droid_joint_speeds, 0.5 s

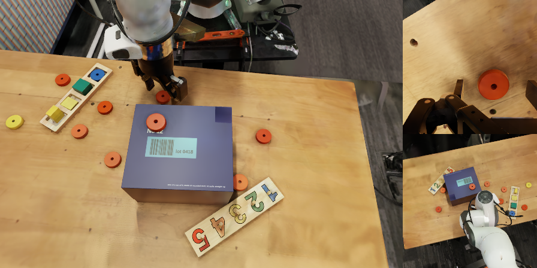R joints -6 5 -9 -142 0 147 21, 464 -120 15, 0 0 -100, 58 81 0, 71. Camera 847 -32 556, -45 1 -89, 2 100 1

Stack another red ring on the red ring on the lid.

[0.00, 0.00, 0.00, 0.00, 0.00, 0.00, 0.00, 0.85]
